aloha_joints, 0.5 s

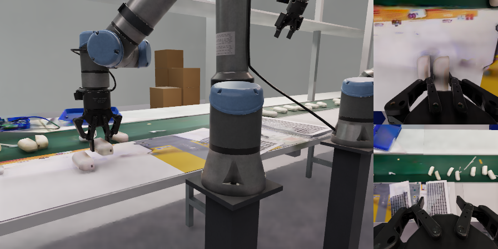R joints -71 -55 -113 -77 82 15, 376 -359 415, 45 0 -89, 2 -100 1, 87. L joints -42 -92 -135 -43 90 47, 350 506 52, 0 1 -100, 1 -100 -1, 39. Camera -425 738 275, 80 -56 -20, -58 -82 0
[-0.727, -1.602, -2.352, -0.753, 1.576, 0.826, 0.45, -1.243, -0.952, -1.966, -1.344, 1.427, 0.257, 1.00]

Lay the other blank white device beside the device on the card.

[-0.727, -1.668, -2.381, -0.660, 1.575, 0.825, 0.00, -1.243, -0.952, -1.966, -1.344, 1.427, 0.257, 1.00]
